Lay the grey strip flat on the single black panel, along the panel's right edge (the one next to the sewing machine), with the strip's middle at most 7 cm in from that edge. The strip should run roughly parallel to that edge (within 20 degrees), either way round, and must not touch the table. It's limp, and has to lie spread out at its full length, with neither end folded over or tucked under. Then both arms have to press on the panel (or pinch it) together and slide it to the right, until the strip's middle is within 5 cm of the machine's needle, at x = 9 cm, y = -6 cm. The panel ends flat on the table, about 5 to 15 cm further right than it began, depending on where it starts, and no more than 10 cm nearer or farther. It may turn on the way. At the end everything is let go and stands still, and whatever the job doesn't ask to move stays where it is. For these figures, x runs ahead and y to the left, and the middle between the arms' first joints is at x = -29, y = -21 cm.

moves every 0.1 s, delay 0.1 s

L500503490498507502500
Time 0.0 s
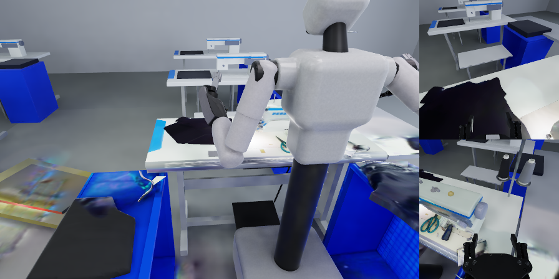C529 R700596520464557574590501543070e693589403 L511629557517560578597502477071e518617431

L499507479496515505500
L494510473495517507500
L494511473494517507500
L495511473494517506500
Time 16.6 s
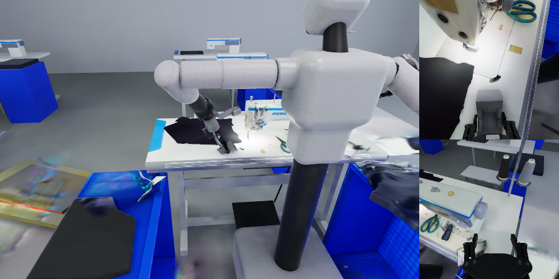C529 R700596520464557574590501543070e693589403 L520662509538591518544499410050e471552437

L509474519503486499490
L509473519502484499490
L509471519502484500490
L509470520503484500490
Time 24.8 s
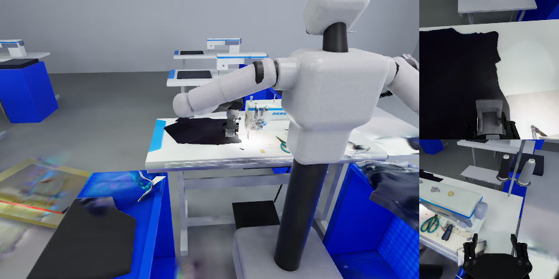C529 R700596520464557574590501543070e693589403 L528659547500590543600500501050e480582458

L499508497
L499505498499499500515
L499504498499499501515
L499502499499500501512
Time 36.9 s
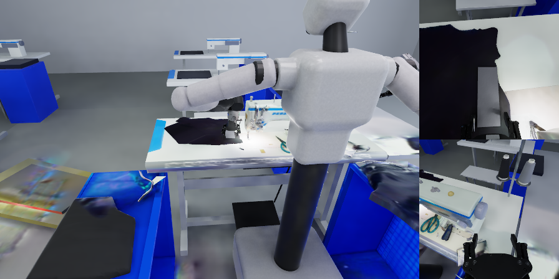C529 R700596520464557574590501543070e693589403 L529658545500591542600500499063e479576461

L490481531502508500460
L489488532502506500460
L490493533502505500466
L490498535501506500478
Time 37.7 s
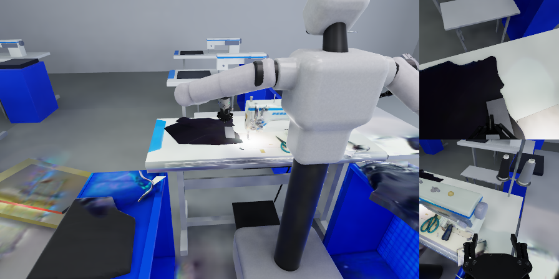C529 R700596520464557574590501543070e693589403 L522652569510590543598500479000e482575470

L491506532501506500500
L492509527501505500500
L493510522501504500500
L494507518501504500500
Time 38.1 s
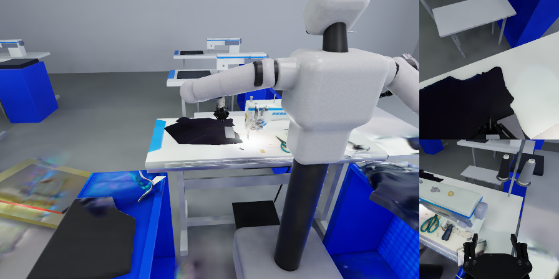C529 R700596520464557574590501543070e693589403 L519655580513589543596500471000e486575478

L496504511
L498506505500502500500
L501509501
L500509500
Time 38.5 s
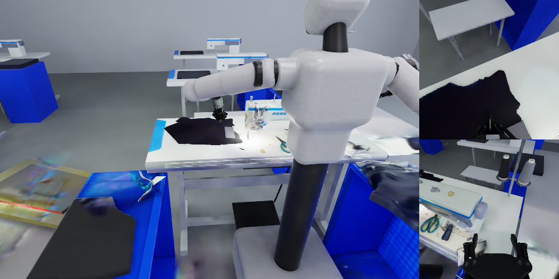C529 R700596520464557574590501543070e693589403 L518658584515589543595500467000e488575481

L501508500500502500500
L501508500
L500508500
L500508500500501500500
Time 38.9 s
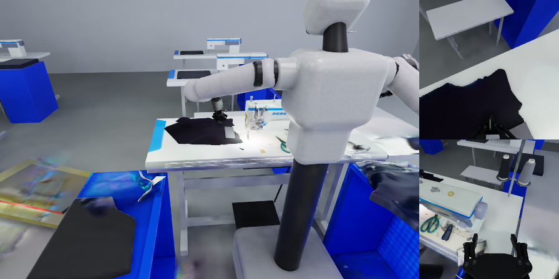C529 R700596520464557574590501543070e693589403 L518661585516589543594500466000e489576482

L500508499
L501505499
L501502499
L501502498
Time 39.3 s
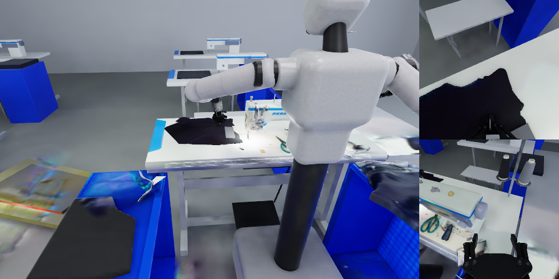C529 R700596520464557574590501543070e693589403 L518662585516589543594500465000e490576482

L501502498
L501502499
L501502499
L501502499
L501501499
L500501499
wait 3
L500501497
L500501495
L500501489
L500501484
L499502479
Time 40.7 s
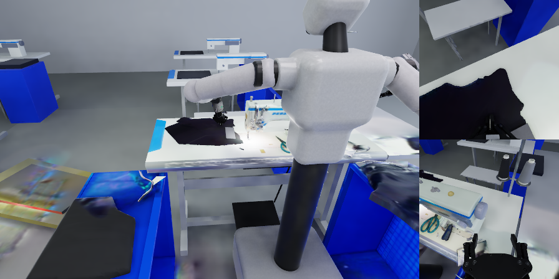C529 R700596520464557574590501543070e693589403 L519662583516589543594500465000e488576480

L499502477
L498502484
L498502486
L498501485
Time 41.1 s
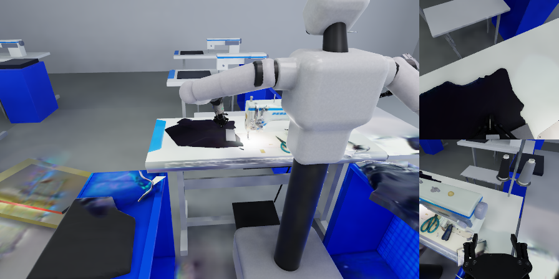C529 R700596520464557574590501543070e693589403 L519662576516589543594500465000e485576475

L498501484
L498502490
L498502492
L498501492
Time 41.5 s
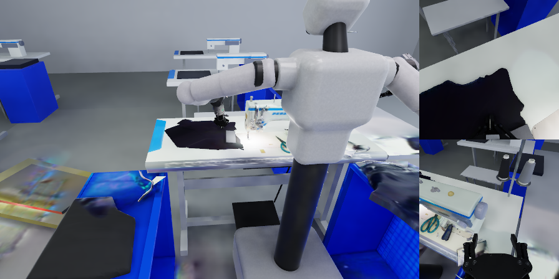C529 R700596520464557574590501543070e693589403 L520662572516589543594500465000e483575472

L498501491
L497501491
L497501491
L497501492
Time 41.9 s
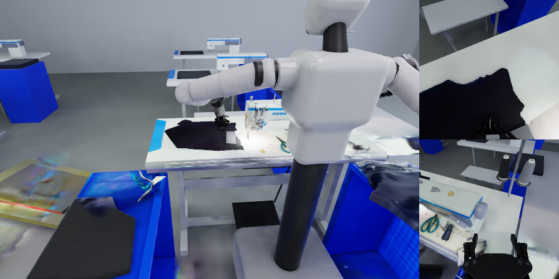C529 R700596520464557574590501543070e693589403 L520662569517589543594500465000e482575470

L497501494
L497501497
L497501498
L497501499
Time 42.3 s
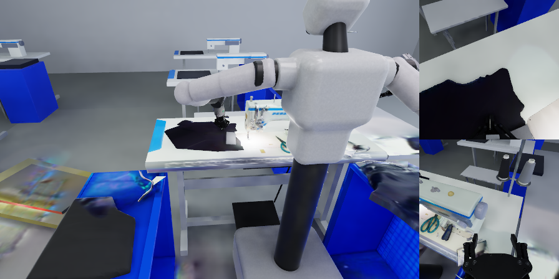C529 R700596520464557574590501543070e693589404 L520663568517589543594500465000e481574469

L497501499
L497501499
L497501499
L497501499
L497501499
R498500501e500501501 L497501499
R494501504501499502500e500503502 L497501499
R487501509503498505500e499506505 L497501499
R479501514504497507500e499509507 L497501499
R472500517505496510500e498512510 L497501499
R465498521506495512500e498515513 L497501499
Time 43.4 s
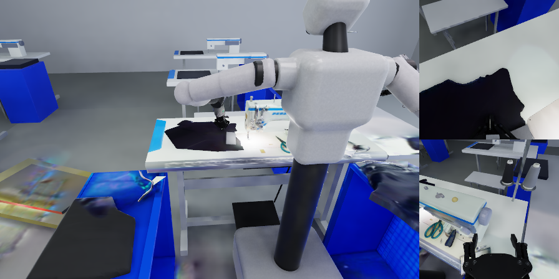C529 R694597525458551575589506545070e693591406 L520663568517589543594500465000e481574469

R459496523506494513500e497517516 L497501499
R452493525507493515500e497519518 L497501499
R446488526508492517500e496520521 L497501499
R440485525507491519500e496521523 L497501499
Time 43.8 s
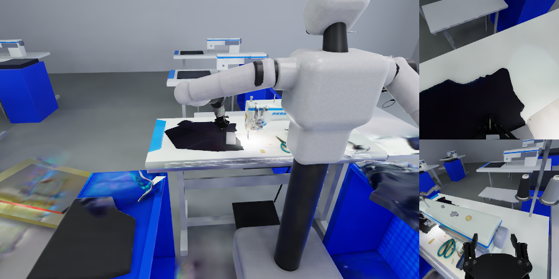C529 R677595534443534575582519554070e692598412 L520663568517589543594500465000e481574469

R436480523507491520500e495521526 L497501499
R432476520506490520500e494521528 L497501499
R429472516505488520500e494520531 L497501499
R427467512504487520500e494519534 L497501499
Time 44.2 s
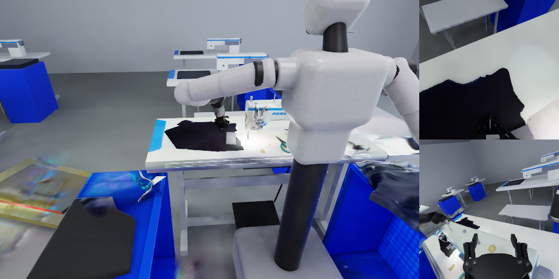C529 R651587543428510568567536565070e690606422 L520663568517589543594500465000e481574469

R426465507503486520500e494517535 L497501499
R424463500501485520500e493515536 L497501499
R424463493499484518500e493513537 L497501499
R424464486498483516500e493511538 L497501499
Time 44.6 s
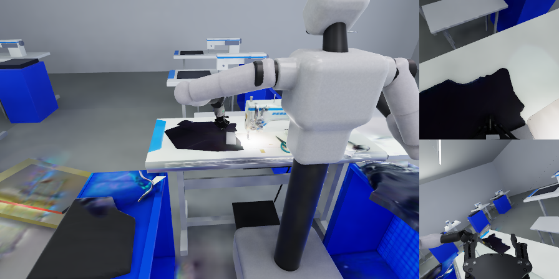C529 R621574545416487553540551576070e688612436 L520663568517589543594500465000e481574469

R426466480497482514500e493508539 L497501499
R428469473496482512500e492506539 L497501499
R430472467495481509500e492504538 L497501499
R433477461493480506500e493501538 L497501499
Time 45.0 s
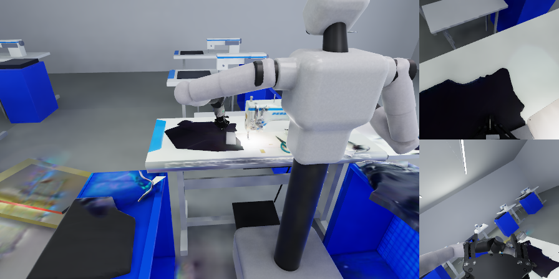C529 R592562537410473533511561578070e685615451 L520663568517589543594500465000e481574469

R438483457493481504500e494499537 L497501499
R443489453494482501500e494497534 L497501499
R449495451494482499500e494496533 L497501499
R455499451494482497500e494494531 L497501499
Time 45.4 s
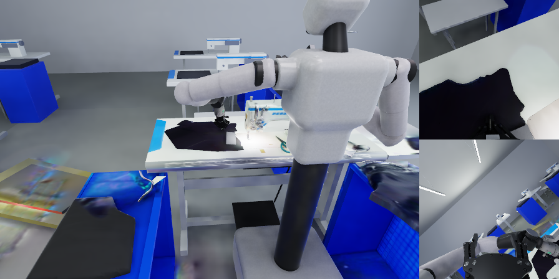C529 R568557520405472512488570571070e683615464 L520663568517589543594500465000e481574469

R460504452494484495500e494493529 L497501499
R466508454495486494500e495493526 L497501499
R473510456496487494500e496493522 L497501499
R479511461497489494500e497493519 L497501499
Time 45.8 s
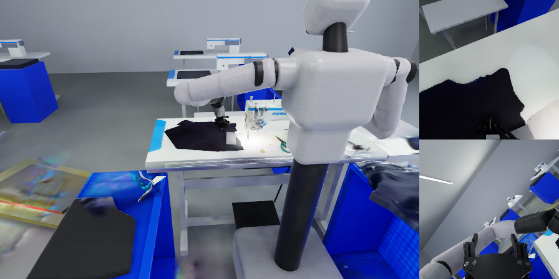C529 R552559501402479494479577560070e681612475 L520663568517589543594500465000e481574469

R483511467497491494500e497494516 L497501499
R488510473498492495500e497495513 L497501499
R492507480499494496500e498496510 L497501499
R495505489499497497500e499497506 L497501499
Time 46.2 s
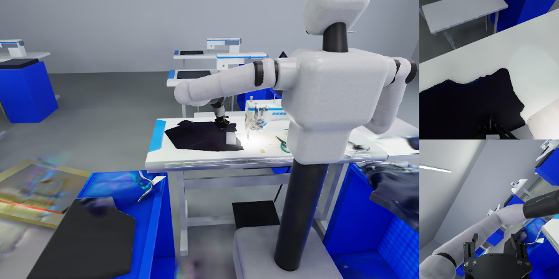C529 R546564489403486483479581554070e680610480 L520663568517589543594500465000e481574469

R498502495e500499502 L497501499
L497501499
L497501499
L497501499
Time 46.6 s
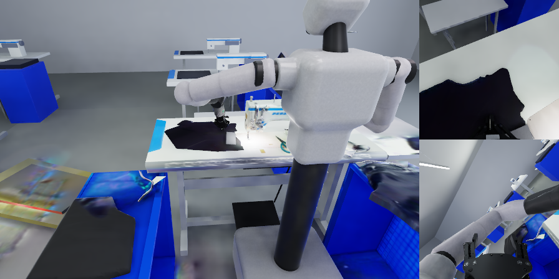C529 R546565487403488481479582553070e680609482 L520663568517589543594500465000e481574469

L497501499
L497501499
L497501499
L497501499
L497501499
R496505502500501499500e498501501 L497501499
R485522508500504494500e492502503 L497501499
R471546516501507488500e485502507 L497501499
R461567520503509482500e477502511 L497501499
R457586520505511477500e471502514 L497501499
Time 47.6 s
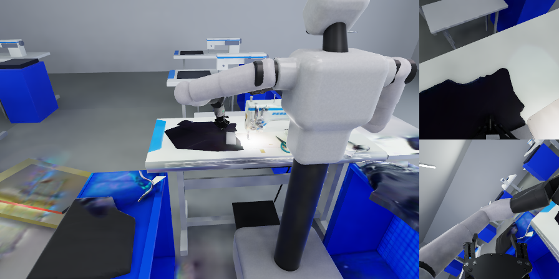C529 R538578492401500489494583556070e675610484 L520663568517589543594500465000e481574469

R458598517508512473500e466500516 L497501499
R465605514512512470500e463498517 L497501499
R475602515517512470500e460496516 L497501499
R485594517521511471500e460494515 L497501499
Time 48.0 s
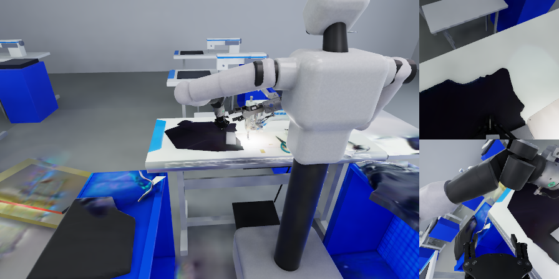C529 R523618501409539511537568564070e662610490 L520663568517589543594500465000e481574469

R495580520525511474500e461492514 L497501499
R502561525527510478500e464490512 L497501499
R506542525527508482500e468490510 L497501499
R506524525525507486500e473491508 L497501499
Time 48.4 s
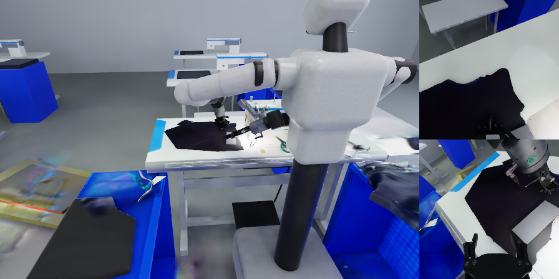C529 R522648511431558543566525571070e648607495 L520663568517589543594500465000e481574469

R504512519519505491500e479492505 L497501499
R502505512512502495500e488495503 L497501499
R501502506505500498500e496498502 L497501499
R500501502 L497501499
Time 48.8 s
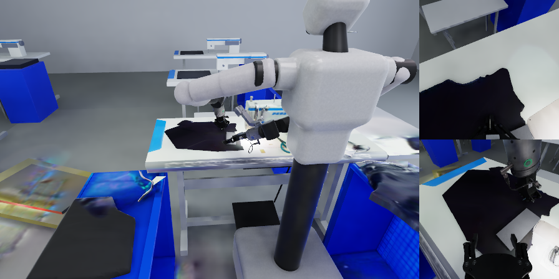C529 R524653518441553560571501570070e641605497 L520663568517589543594500465000e481574469

L497501499
L497501499
L497501499
L497501499
L497501499
L497501499
L497501499
R501500500500500500460 L497501499
R502501500501500501460 L497501499
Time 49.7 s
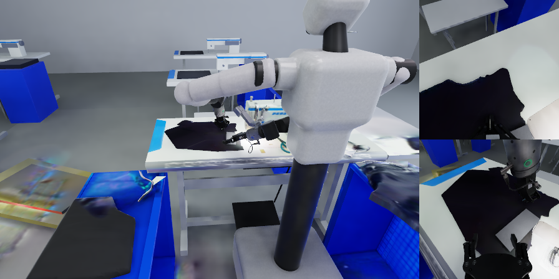C529 R524653518441553560571500570064e641605497 L520663568517589543594500465000e481574469

R503502500501499501460 L497501499
R505504499500499500462 L497501499
R505502500500499500473e509507493 L497501499
R504501500501499500490e509508492 L497501499
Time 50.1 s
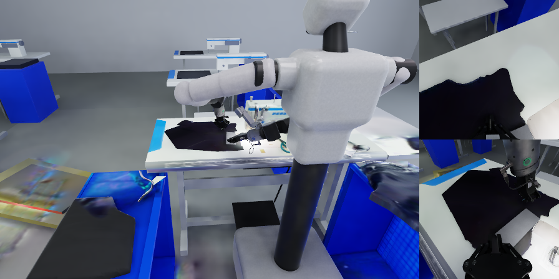C529 R525653518439551560570500571005e642605497 L520663568517589543594500465000e481574469

R504504500 L497501499
R503503500 L497501499
R503502501500499501500 L497501499
R504502500 L497501499
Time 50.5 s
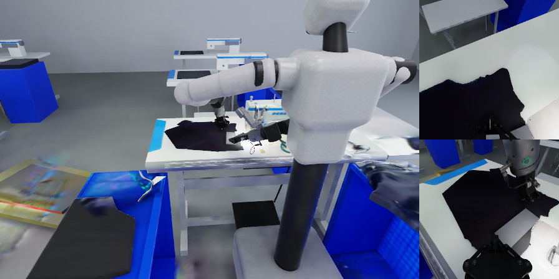C529 R525654518438551560570500572000e644607495 L520663568517589543594500465000e481574469

R505503500 L497501499
R504502500501499500500e507505495 L497501499
R504502500e508506494 L497501499
R504504500 L497501499
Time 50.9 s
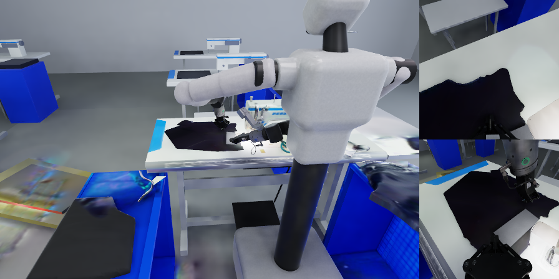C529 R526654518437549560568500573000e646607494 L520663568517589543594500465000e481574469

R503503500500500501500 L497501499
R504502500 L497501499
R505504500500499500500 L497501499
R504503499 L497501499
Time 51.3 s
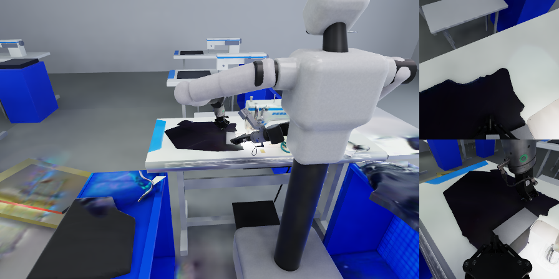C529 R527655518436549559568500573000e648608493 L520663568517589543594500465000e481574469

R504502500501499501500 L497501499
R504501501 L497501499
R504502501 L497501499
R503501501500499500500e506504496 L497501499
